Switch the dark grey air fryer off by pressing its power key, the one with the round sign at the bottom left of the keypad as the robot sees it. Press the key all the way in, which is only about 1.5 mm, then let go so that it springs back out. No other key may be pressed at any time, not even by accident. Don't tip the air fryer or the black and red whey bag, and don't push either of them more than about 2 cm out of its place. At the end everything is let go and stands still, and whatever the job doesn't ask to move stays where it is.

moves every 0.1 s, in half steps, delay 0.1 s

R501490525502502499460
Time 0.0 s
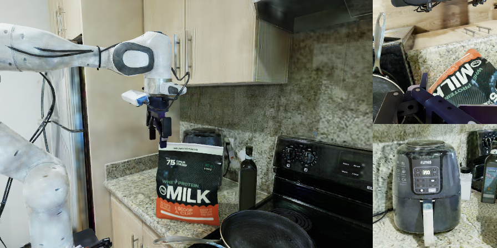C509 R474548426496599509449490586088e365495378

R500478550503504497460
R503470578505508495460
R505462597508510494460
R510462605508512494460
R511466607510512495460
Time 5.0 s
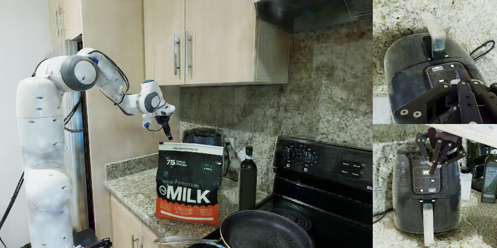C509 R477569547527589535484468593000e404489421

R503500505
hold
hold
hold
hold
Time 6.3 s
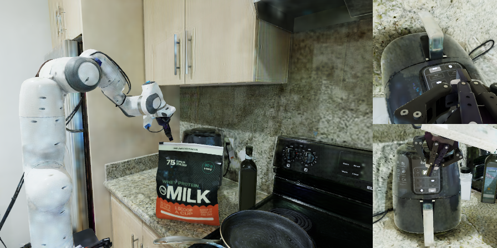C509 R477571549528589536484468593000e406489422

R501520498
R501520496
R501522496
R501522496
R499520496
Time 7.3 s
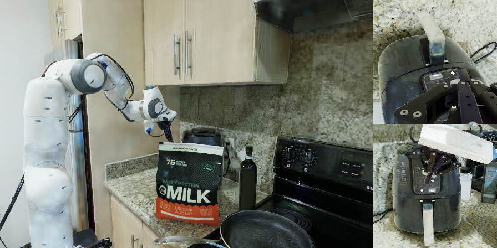C509 R478576550527589536484468593000e409491425

R502520494
R504520495
R504522495
R504520493
R504520493
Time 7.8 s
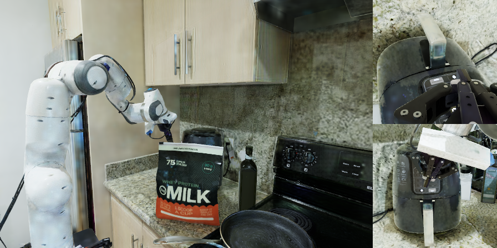C509 R479579551527589536483468593000e410491426

R506520493
R506518493
R506520493
R508520494
R506518493
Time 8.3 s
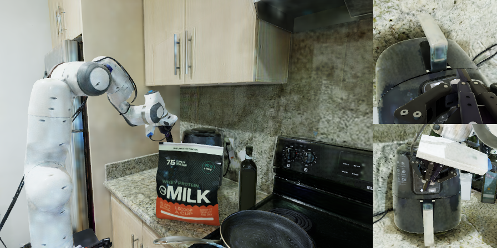C509 R479582552527589536483468593000e412492427

R507520496
R507520496
R507516496
R509516498
R510516501
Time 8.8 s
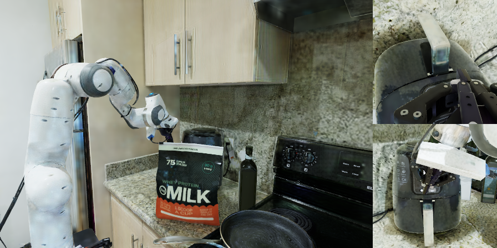C509 R480585552527589536483468593000e413493428

R510514501
R512514503
R513512506
R513510506
R516508509
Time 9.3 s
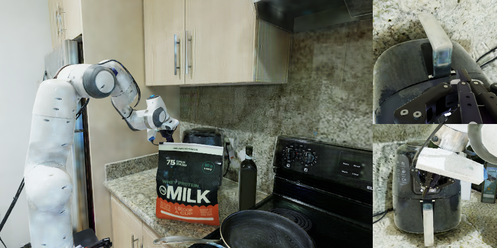C509 R481588553527589536484468593000e415494430

R518506511
R516506511
R518504511
R518502511
R518500511
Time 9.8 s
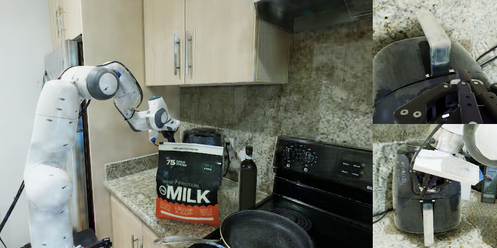C509 R483589555527589536484467593000e417495431

R518500509
R518500509
R517502505
R518502503
R521502500
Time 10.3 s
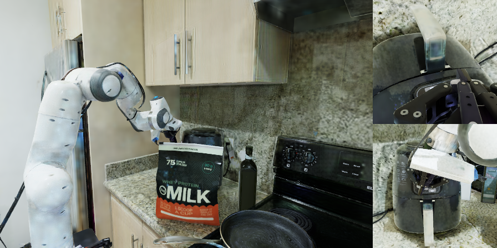C509 R486589557527589537484466593000e419496433

R521500498
R526500497
R530500496
R500500500500500500500
R500500500
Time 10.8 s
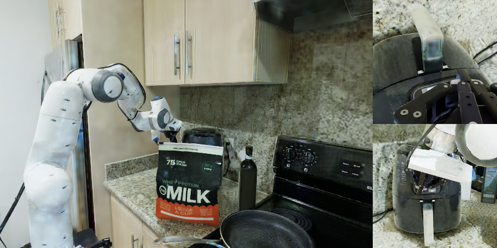C509 R486589558527589537484466593000e419496433

hold
R505500497
R490500493
R473500492
R453486489
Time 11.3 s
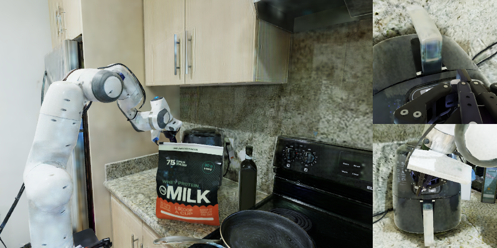C509 R485589559527589537484466593000e419496433

R437472482
R438438476499502498540
R442412469498502499540
R452384463496502499540
R459370461495502503540
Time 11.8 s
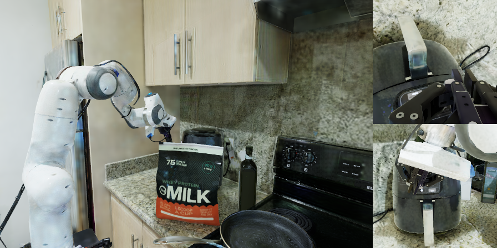C509 R477582561528588539483464592017e414494431

R467378463495502503540
R473394471495498503540
R477436477495498505540
R483474480494496507537
R484498485494496507527
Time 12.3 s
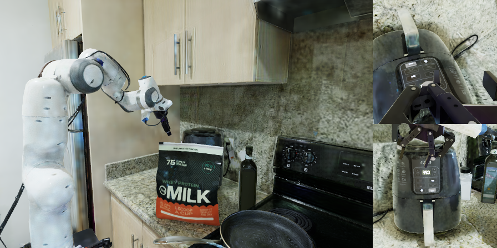C509 R474561558530587539485464592065e406490425

R485506485494496507518
R487506488494496507508
R487506488495496505500
R488502490495496503500
R492498491
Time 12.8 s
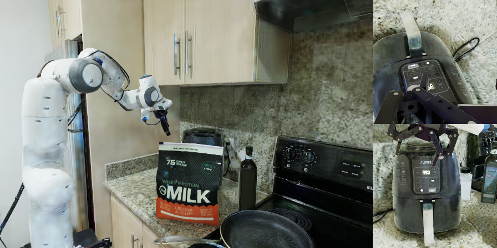C509 R473562557528588538484465592088e406490424

R493496494
R497494495
R499496498
hold
hold
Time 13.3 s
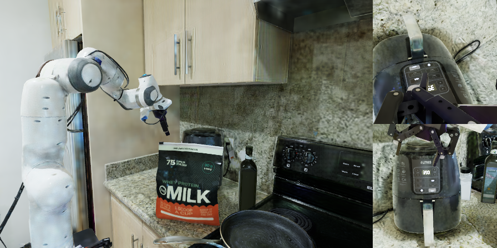C509 R472561556527589537483466593088e406490424

hold
hold
hold
hold
hold
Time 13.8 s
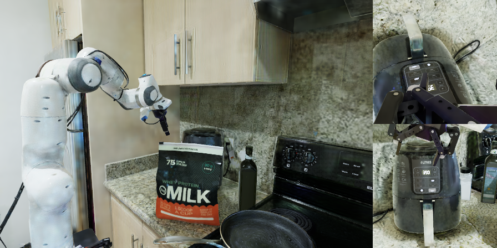C509 R472561556527589537483466593088e406490424

hold
hold
hold
hold
hold
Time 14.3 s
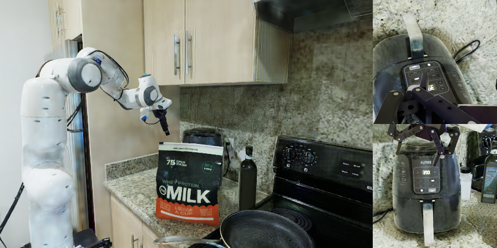C509 R472561556527589537484466593088e406490424

hold
hold
hold
hold
hold
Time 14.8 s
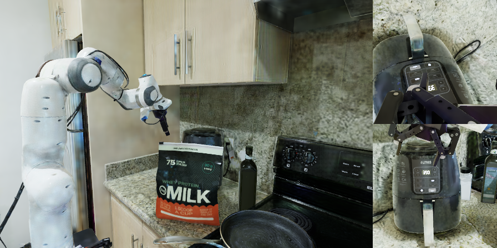C509 R472561556527589537484466593088e406490424

done
